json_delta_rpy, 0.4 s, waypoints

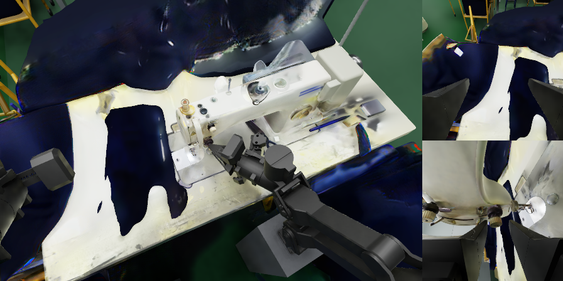R 278 -138 123, 86 46 -22, -14 -20 -97, 31. L 348 231 280, 76 0 -65, 0 -100 0, 86. Camera 45 -3 718, 40 -21 -89, -47 -88 0

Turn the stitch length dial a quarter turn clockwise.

{"right": {"position": {"x": -17.0, "y": -4.9, "z": 13.7}, "rotation": {"roll": -34.5, "pitch": 1.0, "yaw": 4.0}, "grip": 0.38}, "left": {"position": {"x": 0.0, "y": -0.2, "z": -0.1}}}
